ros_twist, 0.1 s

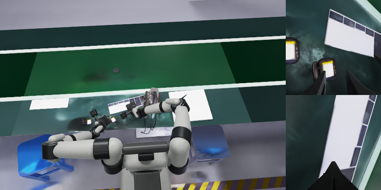R 437 98 32, 47 42 -77, 68 39 63, 0. L 338 253 96, 69 -17 -70, 33 -79 52, 25. Camera -155 15 1268, 49 -2 -87, -6 -100 -1

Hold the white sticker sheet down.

right_twist: {linear: {x: 0.039, y: -0.017, z: -0.008}, angular: {x: -0.11, y: -0.24, z: 0.01}}
right_gripper: {position: 0.000}
left_twist: {linear: {x: 0.000, y: 0.000, z: 0.000}, angular: {x: 0.00, y: 0.00, z: 0.00}}
left_gripper: {position: 0.025}
